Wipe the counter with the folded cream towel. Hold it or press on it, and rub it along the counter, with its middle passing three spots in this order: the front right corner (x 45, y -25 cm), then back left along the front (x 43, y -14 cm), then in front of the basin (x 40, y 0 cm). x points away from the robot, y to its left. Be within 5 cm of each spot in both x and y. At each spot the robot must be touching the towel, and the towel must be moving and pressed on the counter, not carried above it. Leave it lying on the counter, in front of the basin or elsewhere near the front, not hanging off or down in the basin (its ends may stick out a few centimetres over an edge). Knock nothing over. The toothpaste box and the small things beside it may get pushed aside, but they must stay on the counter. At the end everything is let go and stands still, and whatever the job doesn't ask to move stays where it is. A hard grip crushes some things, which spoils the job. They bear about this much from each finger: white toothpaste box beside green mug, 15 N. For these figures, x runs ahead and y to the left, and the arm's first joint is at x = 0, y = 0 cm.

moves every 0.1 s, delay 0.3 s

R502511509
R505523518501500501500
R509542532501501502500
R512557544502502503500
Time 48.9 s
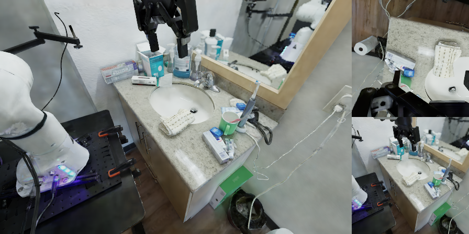C544 R497535334514599494429514569088e374472302

R514566551502502504500
R514570552502502504500
R514571551502503504500
R514570549502503504500
R513571547503503504500
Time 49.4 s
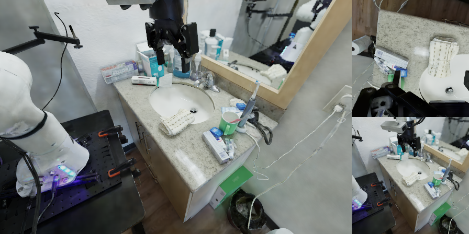C544 R500550346511599495429511569088e382469305

R513571546503503503500
R513573543503503503500
R512574541502503503500
R510572535502503503500
R509568531502503503500
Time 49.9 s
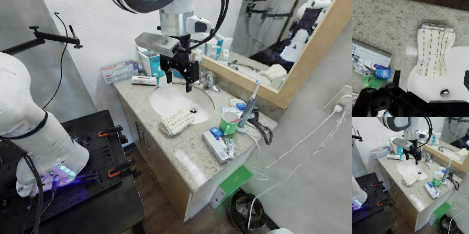C544 R505576363506600497429506570088e400466316

R509558524502503503500
R509549518502503502500
R508535513502502501500
R506525509
R505513507
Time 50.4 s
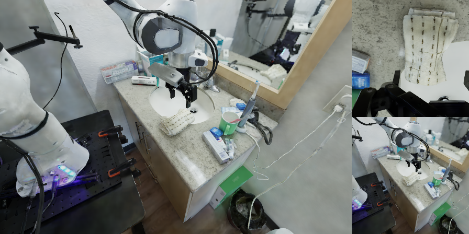C544 R507601373501600498430502572088e418468329

R504505506
R503500506
R502499506
R501499505
R501499504
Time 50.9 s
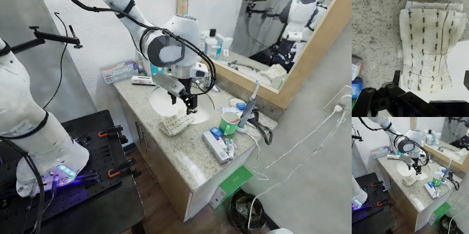C544 R508610374500600499432501573088e425471334

R500500502
hold
hold
hold
hold
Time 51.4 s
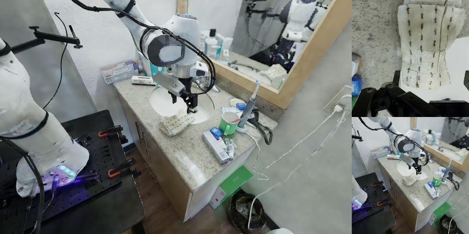C544 R508609376501600500432500573088e425471334

R499510499
R498520499
R497528498500501501500
R496531498
R496529498
R497523498
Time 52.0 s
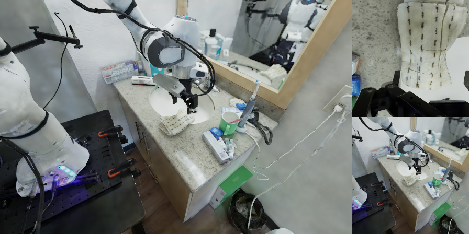C544 R509611376501600500431500573088e426472335

R497518498
R498513498
R498511499
R498510499
R498508499
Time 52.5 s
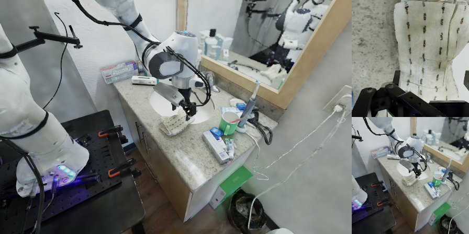C544 R508621376500600500432500573088e432475339

R498508498
R498508498
R498506498500500500460
R498504498500500500460
R498502498500500500460
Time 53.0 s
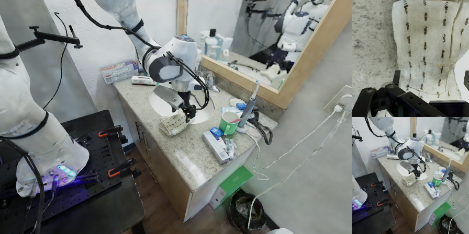C544 R508624376500600500432500573088e434476340

R498501499500500500460
R498501498500500500460
R498504494499501501470
R497506492499501501481
R495506491498501502490
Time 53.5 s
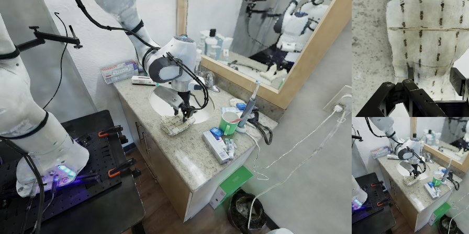C544 R508624377501600501431500573050e434476340

R495507491498501502493
R495506492498501502493
R495506492499501502493
R495506492
R495506492
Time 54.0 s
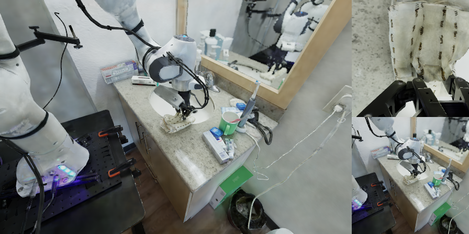C544 R509624377501600501431500573033e434476340

R495506492
R495506492
R495506492
R495506492
R495506492
R495506492
R495506492
R495506492
R495506492
R495506492
R494504488
R493503485
R488503475
R484503464
R479503454
R474503445
R472505438497508503490
R472507434497517503490
R478508434498527503490
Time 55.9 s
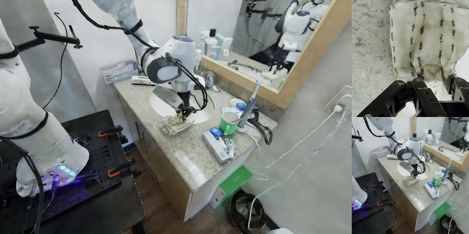C544 R508623375502600502432500573033e433475339

R482510433498535504495
R490512430498540504500
R498512434498542504500
R503511442498542503500
R506510446498542503500
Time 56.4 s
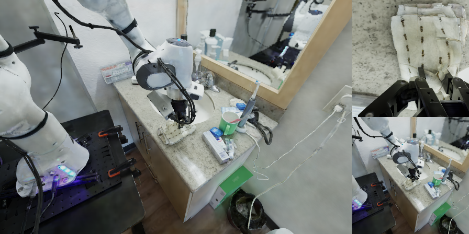C544 R506621359503600502451500587027e429472333

R508510448499543503500
R511511449499543503500
R513511450499543504500
R515511450498543504500
R516512450498542504500
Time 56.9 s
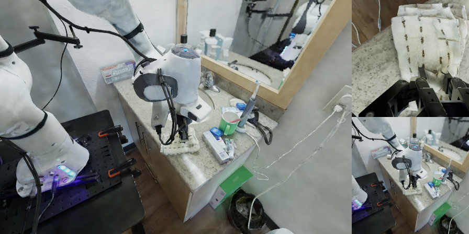C544 R509622341503600502499498600026e429472329

R516513450498542504500
R517514452498543505500
R517514453498543505500
R520515463498541505500
R522516471498538505500
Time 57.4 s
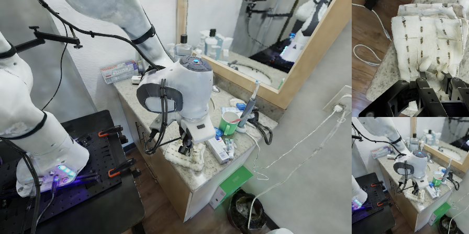C544 R515622327504600502548496588026e432473328

R520515486498527505500
R518515496498516504500
R509515508497509504500
R501514518498506504500
R492513528498504503500
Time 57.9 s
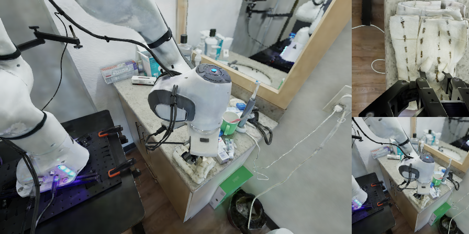C544 R522622319503600502580496560026e437476329

R484513538498502503500
R475514548498501503500
R467514553498501503500
R457514554498501504500
R449514554498500505500
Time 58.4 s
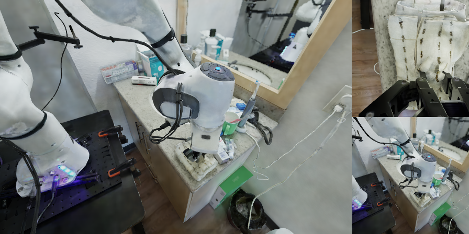C544 R524622322503600502583497556026e438476330

R442514552498500505500
R437514549499500506500
R434515546499500506500
R431515544499500506500
R430515542498500506500
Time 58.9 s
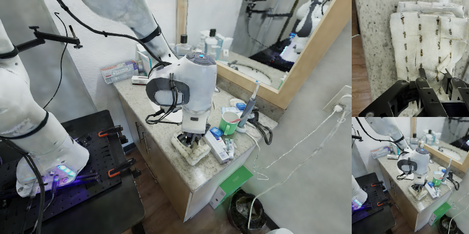C544 R519622337505600501583495555026e434475333

R428515541498500507500
R426515539498500507500
R426515537498500507500
R428515534498500506500
R430515531497500506500
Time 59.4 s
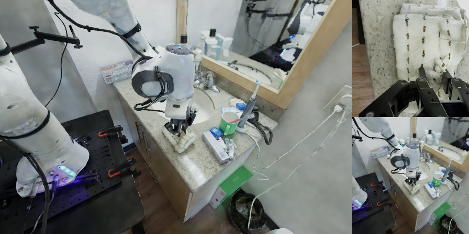C544 R507622351506600502583494555026e428472333

R435515526497499506500
R439515521497499506500
R446515515497499506500
R452515510497500506500
R458515506496500506500
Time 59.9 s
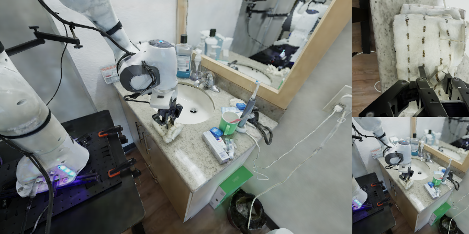C544 R494622362505600503583494555026e422470332

R462515503496500506500
R464515501496499506500
R465515501496499505500
R465514500496499505500
R466514500496499505500
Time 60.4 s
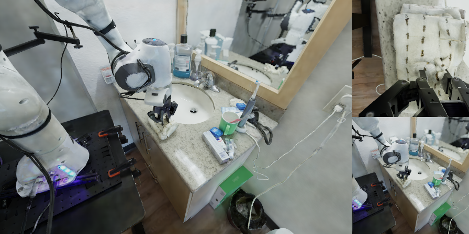C544 R490622366505600503584494555026e421469332

R466514500496500506500
R466514500496500506500
R466514500496500506500
R466514500496500506500
R466514500496500506500
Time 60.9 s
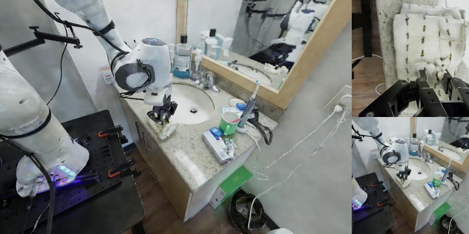C544 R489622366505600503583494555026e421469332

R466514500496500506500
R480507500496499506516
R493500500496499506516
R500497500496499506513
R502487500497499504512
R502478500497499503508
R501460500498500502540
R500441500499501502538
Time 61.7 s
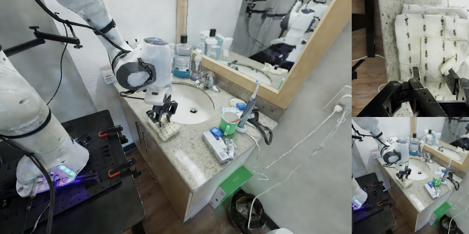C544 R489622366502600502584497555043e420469331

R500424499500502501534
R500413497501502500525
R499421495501502499516
R497433494500502499507
R496455494
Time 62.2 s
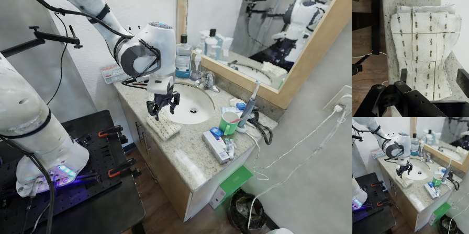C544 R490611367499600499582501557077e415468324

R496473494
R498485494497502499500
R499490493497502499500
R500492493497502499500
R500492493497502499500
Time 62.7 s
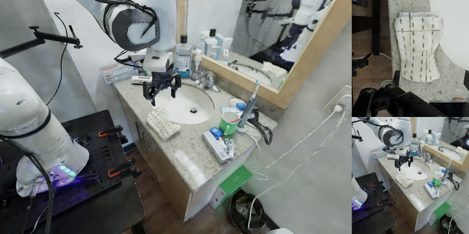C544 R489593368499600503582499557088e404466311

R500491494
R500492497
R500494498
R500497500
hold
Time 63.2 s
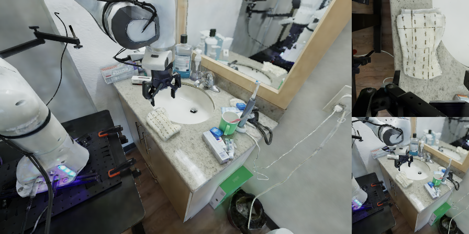C544 R489592366500600500583500555088e403466311

hold
R500502500
R500502500
R500502500
R500502500
R500502500
R500502500
R500502500
R500502500
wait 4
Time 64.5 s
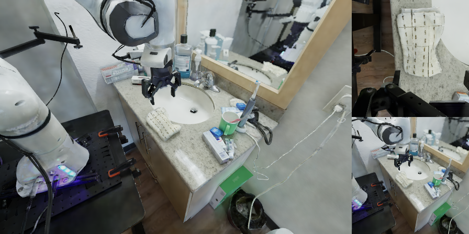C544 R489591366500600500584500555088e401467310

hold
hold
hold
hold
hold
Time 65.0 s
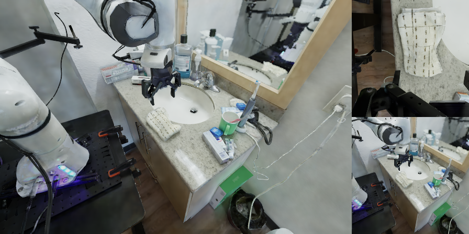C544 R489591366500600500583500555088e402467310

hold
hold
hold
hold
hold
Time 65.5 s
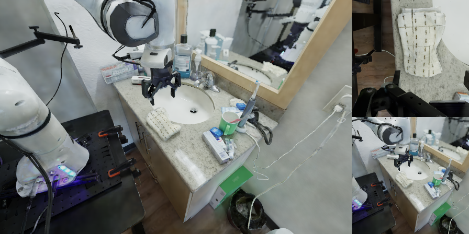C544 R489591366500600500583500555088e402467310

hold
hold
hold
hold
hold
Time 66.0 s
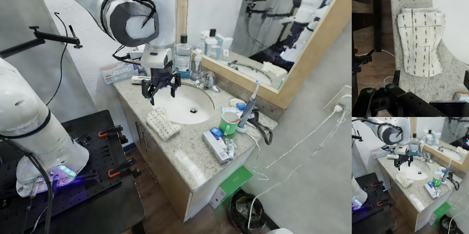C544 R489591366500600500583500555088e402467310

done
